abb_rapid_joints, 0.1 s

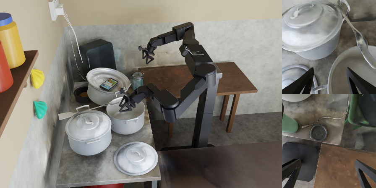R joints -92 103 103 -117 -85 -5 55, 295 -463 210, 41 8 -91, 18 -98 0, 100. L joints 81 -45 -94 116 88 71 -29, 523 217 237, 78 3 -63, -1 -100 -6, 59. Camera 525 1575 1268, -8 -82 -56, -100 9 0
T_ROB_R: MoveAbsJ [-91.9,103.0,103.4,-117.0,-85.4,-4.6,55.3], vmax, fine, tool0;
T_ROB_R: g_MoveTo 99.6;
T_ROB_L: MoveAbsJ [80.6,-44.6,-93.6,115.8,87.7,70.8,-29.0], vmax, fine, tool0;
T_ROB_L: g_MoveTo 59.3;

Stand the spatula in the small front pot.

T_ROB_R: g_MoveTo 99.8;
T_ROB_L: MoveAbsJ [78.8,-37.0,-91.4,112.7,87.7,78.4,-26.7], vmax, fine, tool0;
T_ROB_L: g_MoveTo 60.5;
